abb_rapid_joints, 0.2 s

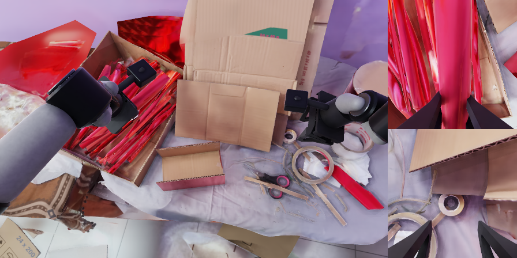R joints -38 25 -37 -61 -12 13 -64, 556 -173 55, 8 39 -92, 99 -17 2, 51. L joints -37 40 -36 -99 6 75 -34, 538 236 150, 31 4 -95, -65 -72 -24, 20. Camera 260 3 664, 42 13 -90, 8 -99 -10
T_ROB_R: MoveAbsJ [-38.0,25.4,-37.3,-61.2,-12.4,13.1,-63.9], vmax, fine, tool0;
T_ROB_R: g_MoveTo 50.5;
T_ROB_L: MoveAbsJ [-36.6,39.9,-36.3,-99.1,6.2,74.9,-33.9], vmax, fine, tool0;
T_ROB_L: g_MoveTo 20.3;

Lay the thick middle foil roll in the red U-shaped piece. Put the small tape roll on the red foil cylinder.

T_ROB_R: MoveAbsJ [-37.6,24.3,-36.9,-59.6,-13.5,12.0,-64.3], vmax, fine, tool0;
T_ROB_R: g_MoveTo 52.3;
T_ROB_L: g_MoveTo 14.8;
